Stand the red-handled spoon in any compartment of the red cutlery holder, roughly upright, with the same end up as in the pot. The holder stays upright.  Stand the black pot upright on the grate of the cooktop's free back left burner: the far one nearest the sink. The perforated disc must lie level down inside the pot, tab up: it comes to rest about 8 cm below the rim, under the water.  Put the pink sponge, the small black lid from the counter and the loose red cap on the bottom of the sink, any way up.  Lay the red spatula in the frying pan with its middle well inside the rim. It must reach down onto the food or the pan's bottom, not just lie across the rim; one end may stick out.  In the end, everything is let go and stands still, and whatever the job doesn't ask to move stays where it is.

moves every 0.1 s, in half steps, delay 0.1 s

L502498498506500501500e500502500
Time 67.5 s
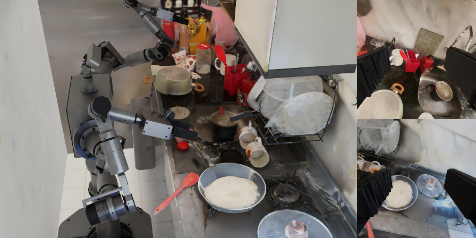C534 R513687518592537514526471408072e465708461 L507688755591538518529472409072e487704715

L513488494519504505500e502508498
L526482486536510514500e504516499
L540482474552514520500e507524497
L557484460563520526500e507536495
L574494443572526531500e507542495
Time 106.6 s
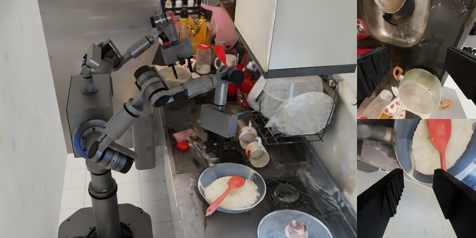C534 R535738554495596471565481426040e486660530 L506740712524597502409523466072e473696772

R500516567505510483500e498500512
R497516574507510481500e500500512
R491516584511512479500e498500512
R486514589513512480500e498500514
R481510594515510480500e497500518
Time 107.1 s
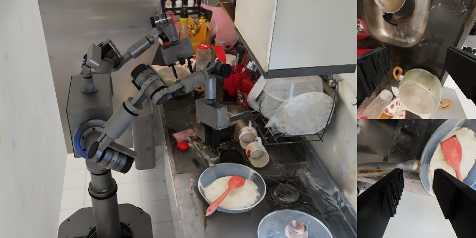C534 R534742576511597479551476417040e486661534 L506740712524597502409523466072e473696772

R475508595517510482500e497500518
R469506594519510485500e497500518
R466504592520510487500e498500516
R462502587520508487500e498500516
R459500581520506489500e496500514
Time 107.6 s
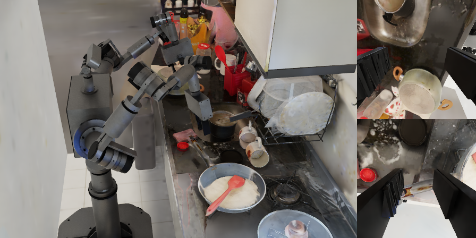C534 R526744602525597495538486409040e485661538 L506740712524597502409523466072e473696772

R461500571519506493500e496500514
R465498559517504496500e498500512
R468496548512504498500e498500510
R474498535510504498500e499500508
R485500520506500499500e499500504
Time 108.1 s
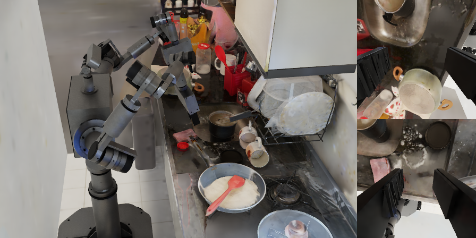C534 R517744617529595508533498406040e485660541 L506740712524597502409523466072e473696772

R495500505e500500502
hold
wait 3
R512504512500502498500e504504513
R546516545505506493500e518516541
R583538581510512485500e533536572
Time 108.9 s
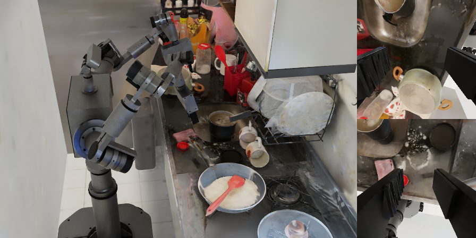C534 R521745622532594510532499405040e487664547 L506740712524597502409523466072e473696772

R605560607513516482500e546560598
R611582622515516482500e550582611
R603600623515514484500e544600612
R588610611514512486500e535608601
R565606591514510488500e524602583
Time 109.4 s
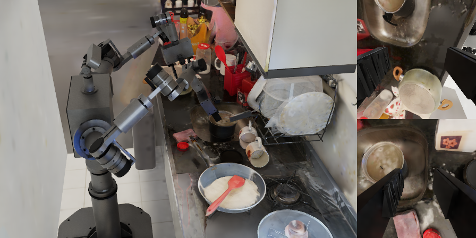C534 R550766654550584518518510402040e496682570 L506740712524597502409523466072e473696772

R543590565511508492500e513584561
R521558538505504497500e505554535
R504524513e502522514
R500504502
hold
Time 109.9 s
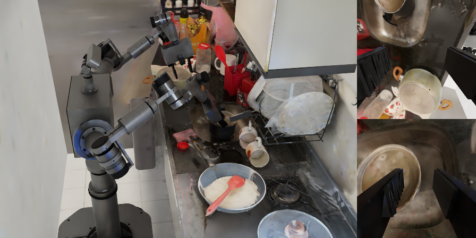C534 R555779664554581521515515402040e499697582 L506740712524597502409523466072e473696772

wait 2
R504512503
R508522503
R508528503
R506520501
R506518501
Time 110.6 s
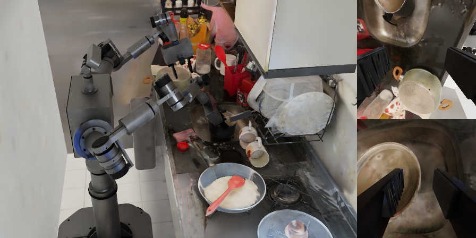C534 R557783664554582521515515402040e500700583 L506740712524597502409523466072e473696772

R510524503
R510528503
R504518503502502500500
R506518503
R510522503
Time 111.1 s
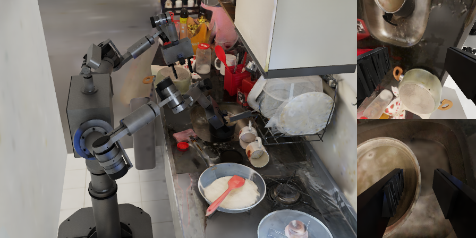C534 R559788666554581521514516402040e500704584 L506740712524597502409523466072e473696772

R510526503
R512526504
R506516501500500500461
R500504500500500500460
R500500500500500500488
